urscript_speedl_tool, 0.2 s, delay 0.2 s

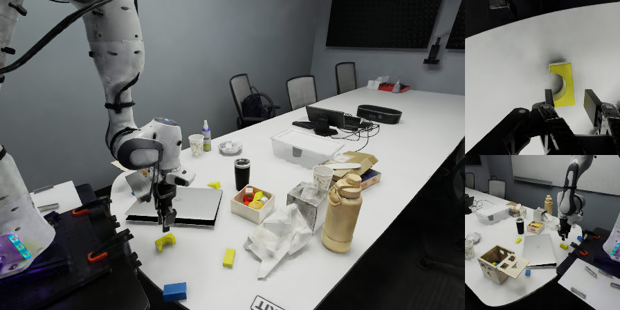R -231 547 602, -14 98 -10, -56 0 83, 38. Camera 639, -1 44 90, 100 1 0

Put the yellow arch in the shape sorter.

speedl(in_tool([0.003, 0.006, 0.074, 0.01, 0.00, -0.03]), a=5)
rq_move(142)
